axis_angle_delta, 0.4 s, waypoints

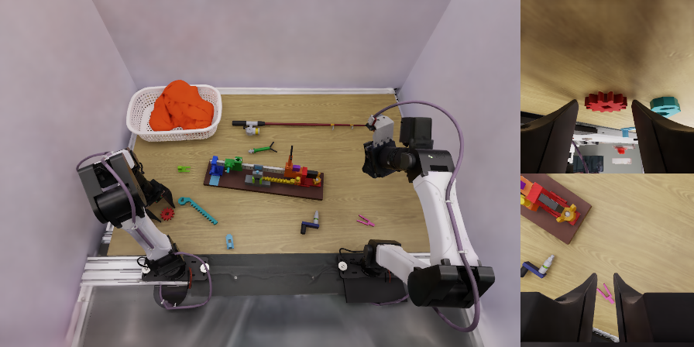R 248 -280 211, 58 27 -77, 42 -91 0, 18. L 192 369 14, -17 -20 -97, 78 -62 -1, 61. Camera -183 49 938, 49 -1 -87, -1 -100 1

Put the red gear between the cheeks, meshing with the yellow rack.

right position: 0.0 0.0 0.0; rotation: 0.83 -0.14 0.54 0.3; gripper: 1.8
left position: -0.1 0.0 0.0; rotation: -0.55 0.76 -0.34 0.8; gripper: 2.0
